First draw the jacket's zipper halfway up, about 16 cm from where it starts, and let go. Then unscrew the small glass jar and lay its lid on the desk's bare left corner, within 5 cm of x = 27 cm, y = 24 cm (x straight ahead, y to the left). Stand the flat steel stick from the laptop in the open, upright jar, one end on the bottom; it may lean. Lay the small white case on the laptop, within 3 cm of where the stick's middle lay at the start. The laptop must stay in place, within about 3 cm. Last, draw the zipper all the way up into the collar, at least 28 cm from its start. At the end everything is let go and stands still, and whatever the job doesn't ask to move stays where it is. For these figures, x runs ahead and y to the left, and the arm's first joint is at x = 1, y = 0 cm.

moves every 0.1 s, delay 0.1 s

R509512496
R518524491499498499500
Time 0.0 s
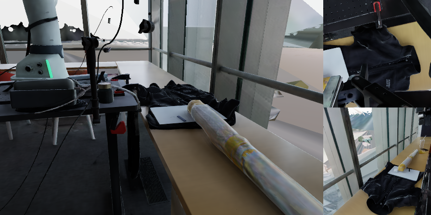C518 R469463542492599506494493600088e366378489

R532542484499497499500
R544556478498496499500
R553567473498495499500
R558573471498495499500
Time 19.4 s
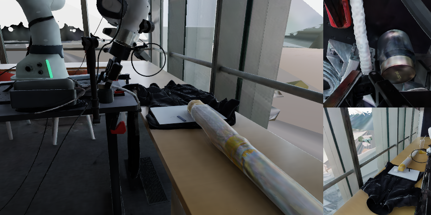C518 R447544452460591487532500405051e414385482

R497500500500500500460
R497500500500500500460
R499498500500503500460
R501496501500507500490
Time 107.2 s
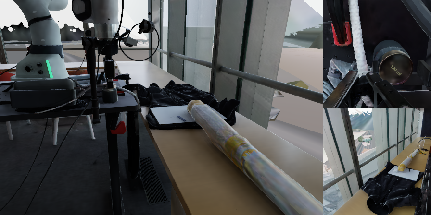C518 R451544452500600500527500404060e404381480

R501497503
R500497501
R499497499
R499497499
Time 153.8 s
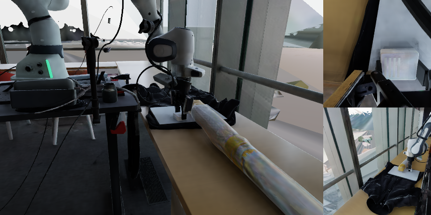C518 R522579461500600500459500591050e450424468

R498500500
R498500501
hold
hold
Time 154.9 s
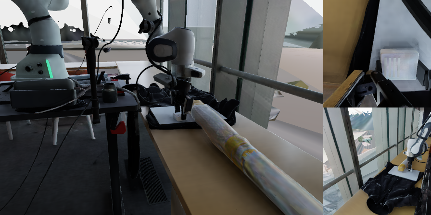C518 R521579461500600500459500591053e450424468

R499499501500500500510
R500499500
hold
hold
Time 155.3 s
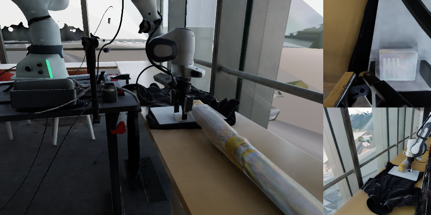C518 R521579461499600500459500591066e450424468

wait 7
R500486500
R501474500
R501453503
R499435507
R495437533501502500500
R490445557501503501500
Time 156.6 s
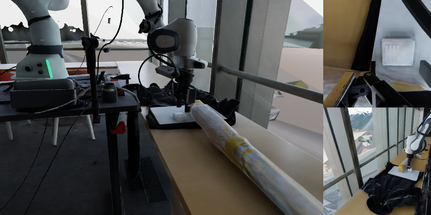C518 R524568461501600498459502591065e447418470

R484465581502504501500
R482482594501505501500
R482492598501505501500
R485496596501506501500
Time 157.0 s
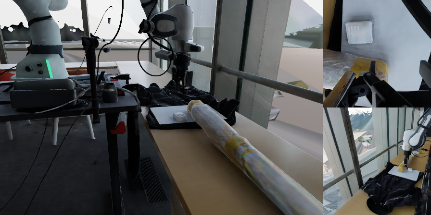C518 R523557479501600499462502592065e442408477

R488497592501506500500
R490496588501507500500
R491496587501507500500
R492495587501507500500
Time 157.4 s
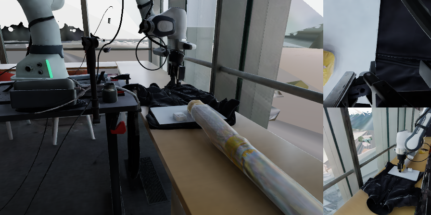C518 R518557513500600499466501594065e442407492

R494495587500507500500
R495496588500507500500
R496506585500506501500
R497518582500506501500
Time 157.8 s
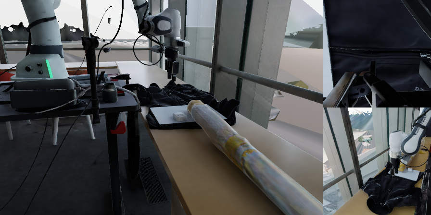C518 R514555540501600499472501596065e441407504

R500543559500504501500
R503564537500503501500
R506565516
R510558506
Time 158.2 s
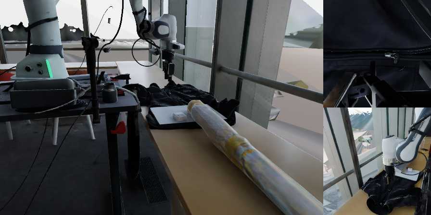C518 R510562558500600499474501597065e442413514

R512542503
R512528504
R511516506
R509509506
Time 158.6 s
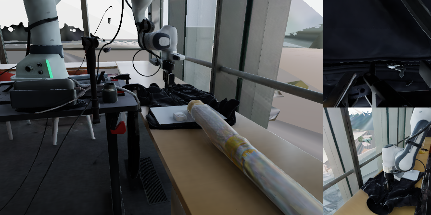C518 R511574558499600499476501597065e447422517

R508506506
R506506505
R506506504
R505507504
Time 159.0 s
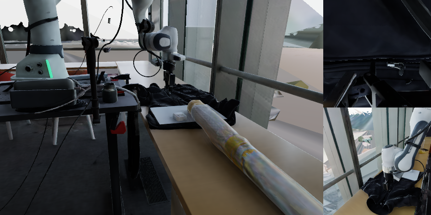C518 R512575558499600499476501597065e447423517

R505506504
R503505503
R502503502
hold
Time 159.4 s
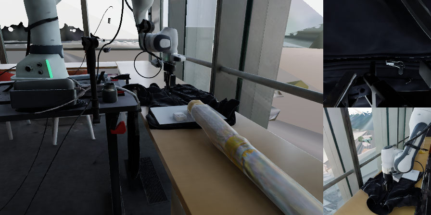C518 R513576559500600499475501597065e448425518

hold
hold
hold
hold
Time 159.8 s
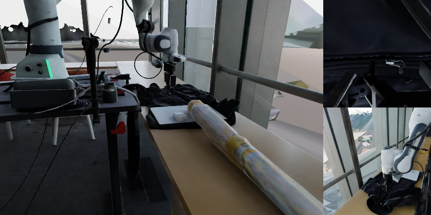C518 R513577559500600499476501597065e448425518

hold
hold
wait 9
R499499499500500501460
R499499499500500500460
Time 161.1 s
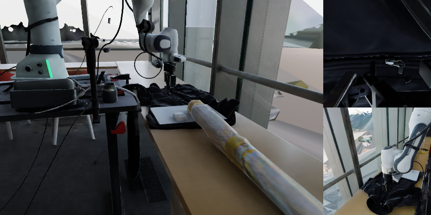C518 R513577559500600499476501597064e448425518

R499499499500500500460
R499499499500500500460
R499499499500500500460
R499499499500500500467
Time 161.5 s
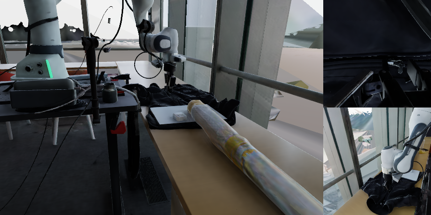C518 R513577559500600499476501597027e448425518

R499500499500500500477
R499500499500500500479
R499500499500500500479
R499500499500500500479
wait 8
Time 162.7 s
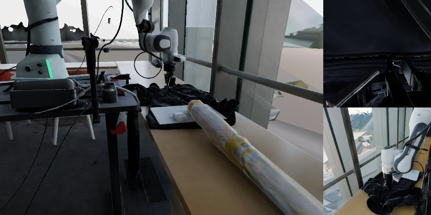C518 R513576559500600499476501597020e447425519

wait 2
R498500507
R496500514
R493500526
R491499538
R488499551
R488499560
R487500563
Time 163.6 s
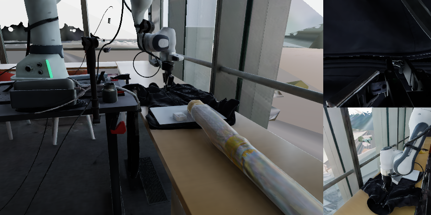C518 R510576567501600500474500596020e446425522

R488502563499503502490
R489504557499503502490
R491506551499503502490
R494507541500503502490
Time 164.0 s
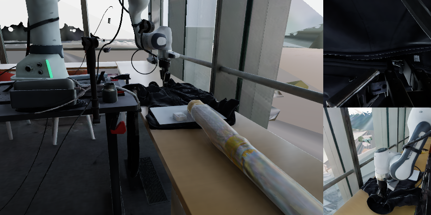C518 R506574582502600500473501596020e443426529

R496508534500504502490
R498508524500504502490
R500508518500504502490
R501508514500503502490
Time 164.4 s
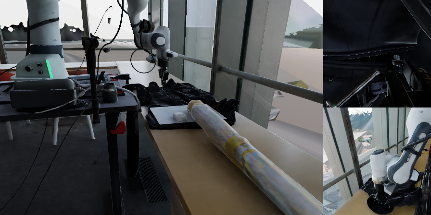C518 R505574589501600500473501596020e442428532

R501508512500503502490
R501507512500503502490
R501507512500503502490
R501506512500503501490
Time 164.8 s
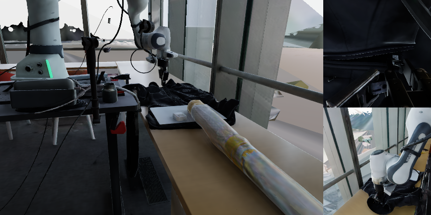C518 R504574590501600499474501597020e442429532

R502505510
R502504508
R503503504
R504501501
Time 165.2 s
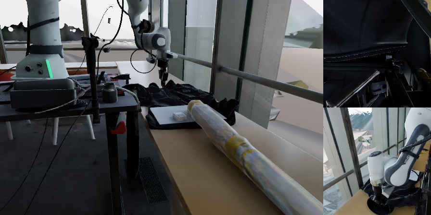C518 R504576592499600499476501597020e442431534

R504500500
R504499499
R504499499
R504499499501500499540
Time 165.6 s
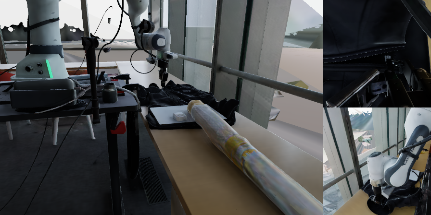C518 R504576593499600499476501597020e442431534

R504499499501500499540
R504499499501499499539
R502499498500499500531
R500498498500499500521
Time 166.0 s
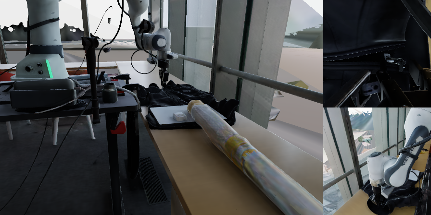C518 R505576593500600500477500597043e442432534

R499497499500499500512
R499497499
R499497499
R498497499
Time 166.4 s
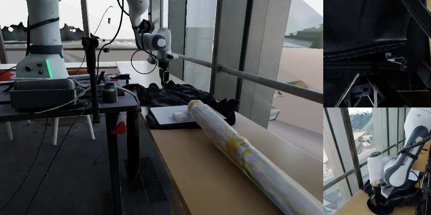C518 R505576593500600500477500597060e442432534

R498497499
R499498499
R499498498
R499498498
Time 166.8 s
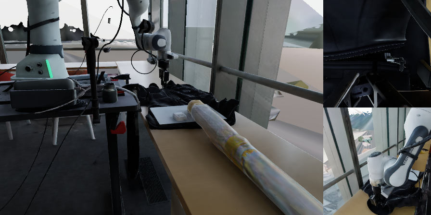C518 R505576593500600500476500597060e442432534

R499498498
R499498498
R498498498
R498489498
R498480499
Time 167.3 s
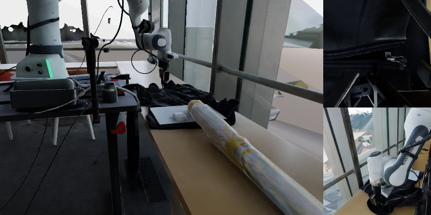C518 R505576593500600500476500597060e442431533

R498465499
R498452498
R496446496
R495444495
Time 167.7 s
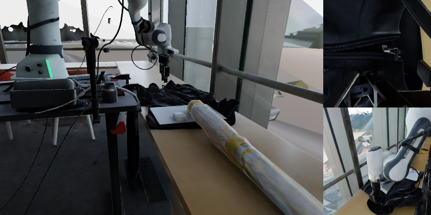C518 R506567594501600501476499597060e441426532

R494452494
R493461494
R492477495
R493489496
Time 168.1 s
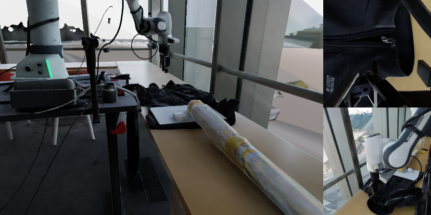C518 R507552593502600501475500597060e437416529

R493498497
R495502498
R496502499
R497501499
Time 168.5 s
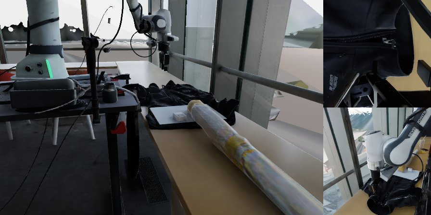C518 R505551593502600500475500597060e436414528

hold
hold
hold
hold
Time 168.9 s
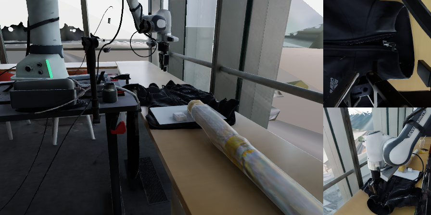C518 R504551592500600500476500597060e436414528

R502499501
R502499502
R502499502
hold
hold
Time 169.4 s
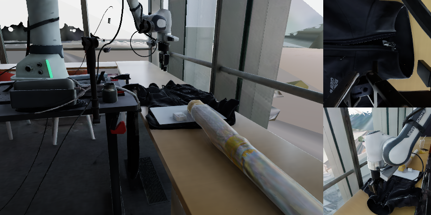C518 R505551592500600500476500597060e436414528

hold
hold
hold
hold
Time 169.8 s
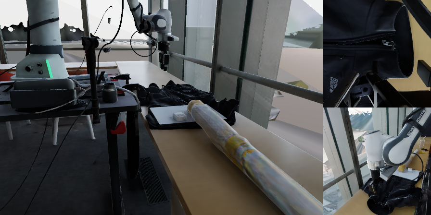C518 R505550592500600500476500597060e436414528

hold
hold
hold
hold
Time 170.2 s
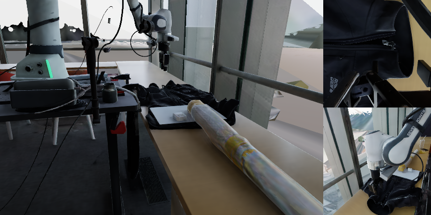C518 R505550592500600500476500597060e436414528

hold
hold
hold
hold
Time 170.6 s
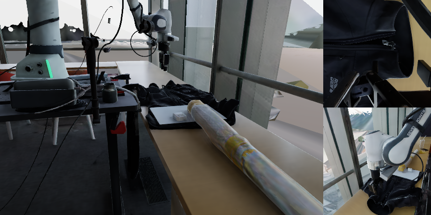C518 R505550592500600500476500597060e436414528

done
